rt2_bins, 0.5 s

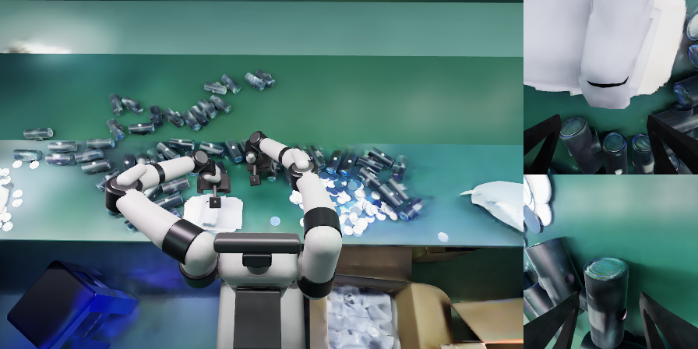R 460 -26 56, -4 -47 -88, 7 88 -47, 56. L 335 193 115, -3 18 -98, -11 98 19, 81. Camera -162 -14 1233, 46 1 -89, 1 -100 0

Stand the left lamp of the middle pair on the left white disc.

0 127 122 114 128 128 128 93 128 128 128 128 128 128 22
